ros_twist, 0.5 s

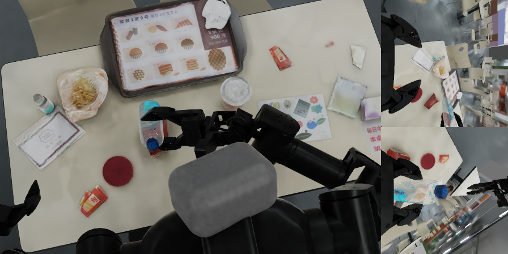R 333 122 198, 22 91 -36, 74 9 67, 62. L 266 456 230, 76 -28 -59, -35 -94 0, 92. Camera 48 55 1422, 21 -4 -98, -18 -98 0

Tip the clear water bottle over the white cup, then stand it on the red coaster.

right_twist: {linear: {x: -0.060, y: 0.180, z: -0.058}, angular: {x: 0.13, y: 1.06, z: -0.19}}
right_gripper: {position: 0.044}
left_twist: {linear: {x: 0.000, y: 0.000, z: 0.000}, angular: {x: 0.00, y: 0.00, z: 0.00}}
left_gripper: {position: 0.092}
